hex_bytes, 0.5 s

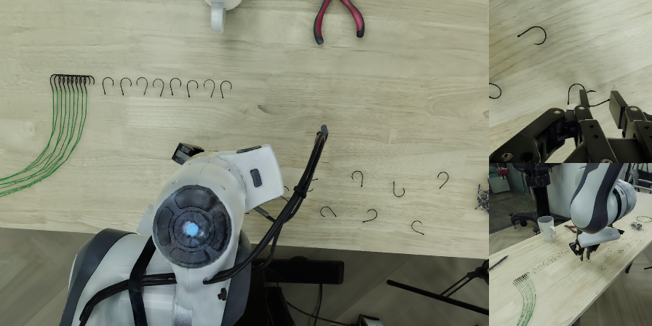R -51 718 -109, 0 100 1, -88 0 47, 28. Camera 751, -2 99 -15, 100 2 0

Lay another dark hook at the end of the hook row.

5F682D7E98017F7372FEF
